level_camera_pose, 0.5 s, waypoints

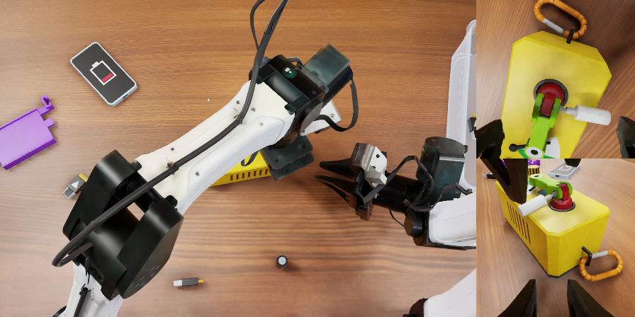R 155 847 254, -89 27 36, 38 0 93, 21. L 61 800 290, -4 99 15, 48 15 -87, 76. Camera 906, 1 95 31, 100 -1 0
R539712314411527536538500593021 L515700323496599515548515413076

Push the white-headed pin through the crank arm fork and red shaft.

R539712314411527536538500593020 L515705321495599509548510413076
